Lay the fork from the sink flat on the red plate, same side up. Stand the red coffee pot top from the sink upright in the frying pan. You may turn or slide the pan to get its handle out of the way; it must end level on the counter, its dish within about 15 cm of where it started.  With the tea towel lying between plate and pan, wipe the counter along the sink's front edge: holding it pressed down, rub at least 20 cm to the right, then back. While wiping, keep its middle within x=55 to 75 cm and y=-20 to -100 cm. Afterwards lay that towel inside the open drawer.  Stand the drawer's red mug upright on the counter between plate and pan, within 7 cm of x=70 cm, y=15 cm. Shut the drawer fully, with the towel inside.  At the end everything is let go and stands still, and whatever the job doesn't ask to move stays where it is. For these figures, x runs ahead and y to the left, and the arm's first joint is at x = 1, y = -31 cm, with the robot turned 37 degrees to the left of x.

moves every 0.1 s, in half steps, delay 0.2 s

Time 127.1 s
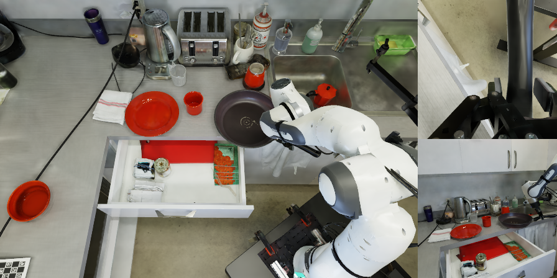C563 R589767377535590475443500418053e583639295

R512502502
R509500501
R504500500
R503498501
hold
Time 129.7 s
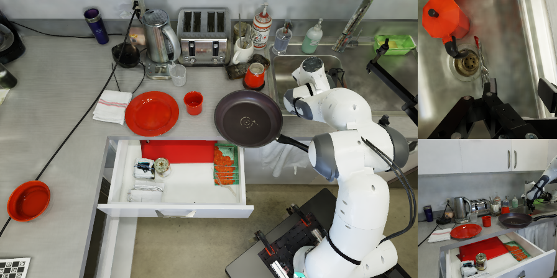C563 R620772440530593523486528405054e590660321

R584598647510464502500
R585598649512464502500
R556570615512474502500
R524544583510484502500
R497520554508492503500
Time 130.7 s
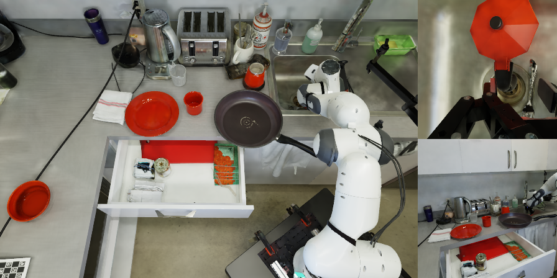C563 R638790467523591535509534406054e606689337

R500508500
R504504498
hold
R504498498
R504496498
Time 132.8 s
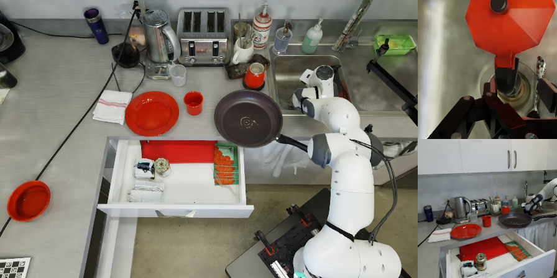C563 R637805471522591535512533406054e606703340

R505512517
R505504511
R503502507
R504506505
R503506503
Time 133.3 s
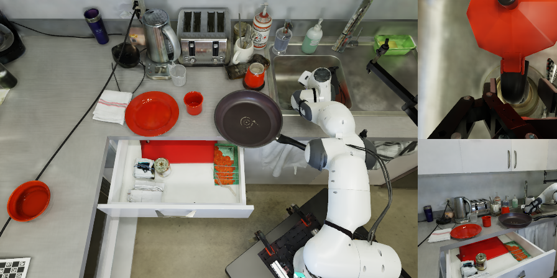C563 R638807473522591536512534407054e607711341

R503508501
R500506500
hold
hold
hold
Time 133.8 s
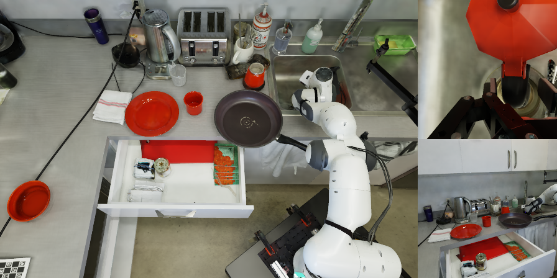C563 R638808474521591536512534407054e608713340

hold
hold
hold
R501498497499498498460
R501498497499498498460
R501498497499500498460
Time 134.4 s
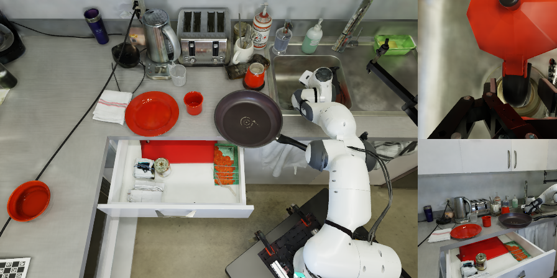C563 R638808474521591536512534407051e608713340

R501498497499500498460
R501498497499500498468
R500500496499500498473
R500500496499500498473
R500500496499500498473
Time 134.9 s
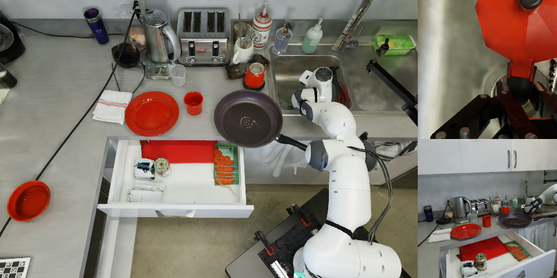C563 R638808474521591536512534407027e608713340

hold
hold
hold
hold
hold
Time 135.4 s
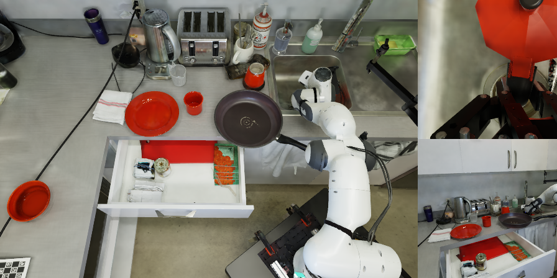C563 R638808474521591536513534407027e607713340

hold
hold
hold
hold
hold
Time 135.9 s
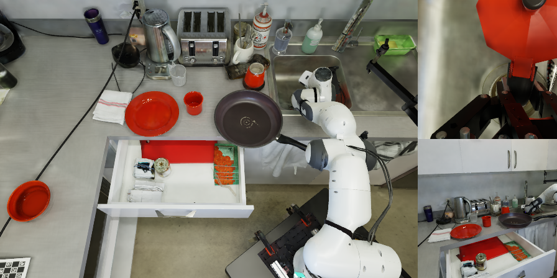C563 R638808473521591536513534407027e607712340

R501472502
R501444502
R482414494500498500490
R464386491500494500490
R427366477500488500490
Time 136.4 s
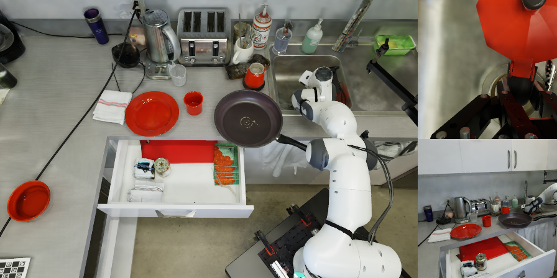C563 R638806473521591536512534407027e606707340

R397360461500482500490
R375362440500480500490
R363366423498480501490
R361370407498480501490
R363374397498482501490
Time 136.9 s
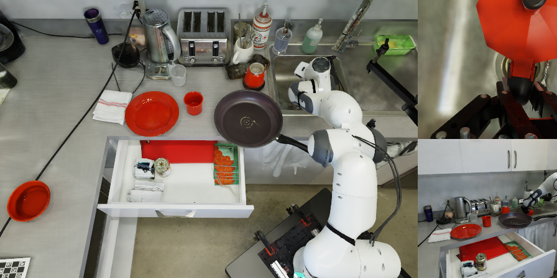C563 R621785469519591538520534408027e600685336

R366374394500482500490
R370374394500482500490
R372374398502482499490
R373372402502484499490
R375372405502484499490
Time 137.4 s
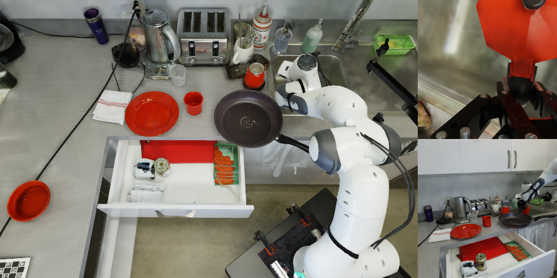C563 R593765452514591538530533410027e591660322

R374372408502484499490
R374382404498482496490
R373394402498482494490
R373420395492480492490
R372444389488478492490
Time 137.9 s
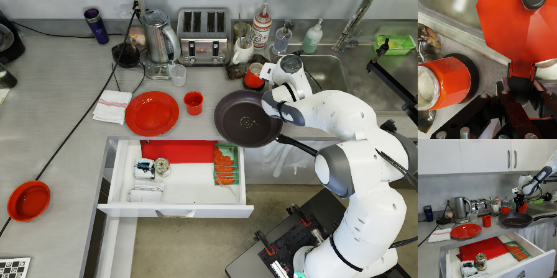C563 R568748434510592539539532414027e585645305

R381470399490478491490
R391486412492480492490
R406500431498484494490
R416508445498486496490
R420512454502486499490
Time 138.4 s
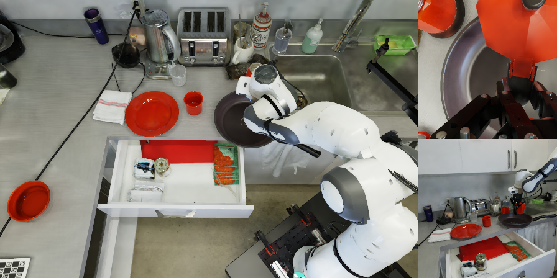C563 R544747412509594533551524417027e583639293

R418512461504486500490
R413512465507486501490
R411512464507486501490
R433500485507490501490
R455486506507494501490
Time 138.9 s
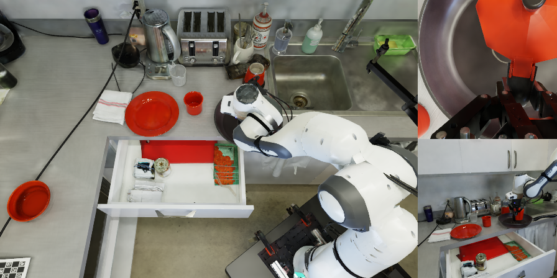C563 R531756398508595531557521421026e580638291

R474474526508496503490
R483470536508498503490
R485470537508498503490
R485470537507498501490
R488472533505498502490
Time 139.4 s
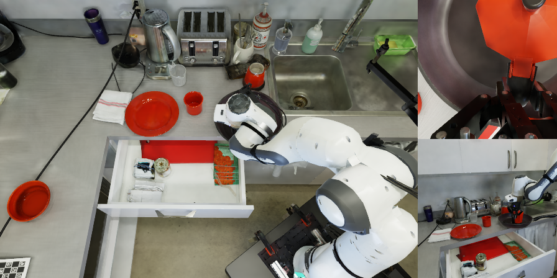C563 R526758395507595532559522422026e579638291

R489478526
R494490516
R496500506
R497508499
R498510496
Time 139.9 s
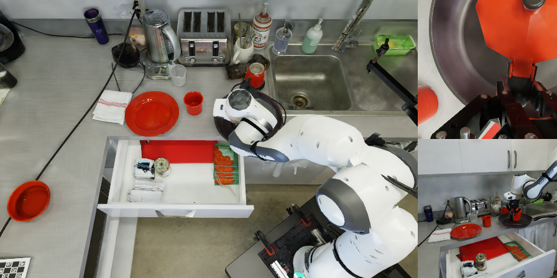C563 R525753400506593535558526423026e579638291

R499508498
R500504500
hold
hold
hold
